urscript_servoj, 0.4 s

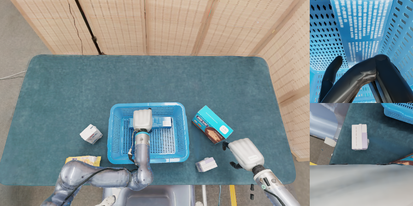R joints -19 -62 61 -121 -26 3 -87, 298 -320 151, -13 32 -94, 93 36 -1, 47, tips -20 91 120, -34 131 136, -34 78 85, -46 79 69, -62 78 62. L joints -80 -121 -31 -69 3 81 58, 454 -1 52, 11 -49 -86, 99 7 9, 69, tips 25 84 127, 39 141 134, 37 79 83, 48 81 66, 63 82 57. Camera 230 -16 856, 38 -1 -93, 3 -100 2
servoj([-0.3293, -1.0898, 1.0721, -2.1093, -0.4488, 0.0516, -1.5175]) # right
rq_move(136) # right
set_thumb([-0.020, 0.091, 0.120]) # right
set_index([-0.034, 0.131, 0.136]) # right
set_middle([-0.034, 0.078, 0.085]) # right
set_ring([-0.046, 0.079, 0.069]) # right
set_little([-0.062, 0.078, 0.062]) # right
servoj([-1.3880, -2.1077, -0.5365, -1.2035, 0.0575, 1.4124, 1.0106]) # left
rq_move(78) # left
set_thumb([0.025, 0.084, 0.127]) # left
set_index([0.039, 0.141, 0.134]) # left
set_middle([0.037, 0.079, 0.083]) # left
set_ring([0.048, 0.081, 0.066]) # left
set_little([0.063, 0.082, 0.057]) # left

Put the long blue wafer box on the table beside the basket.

rq_move(119) # right
set_thumb([-0.020, 0.092, 0.120]) # right
set_index([-0.034, 0.130, 0.136]) # right
servoj([-1.4035, -2.1273, -0.4967, -1.1492, 0.0425, 1.3815, 0.9645]) # left
rq_move(85) # left
set_index([0.039, 0.142, 0.134]) # left
